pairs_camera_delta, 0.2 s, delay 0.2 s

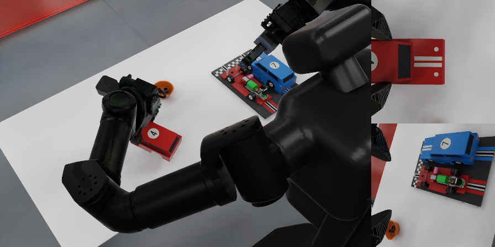R 202 -213 1383, -26 20 94, -63 70 -33, 80. L -119 25 1341, -1 43 90, 46 -80 39, 64. Camera 1170, -1 -62 -78

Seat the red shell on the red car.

R: position x=-35 y=+37 z=-17 rotation rx=+6.2 ry=-3.4 rz=-3.5 grip=+1 | L: position x=+39 y=-34 z=+19 rotation rx=+2.6 ry=+0.5 rz=+0.8 grip=-12
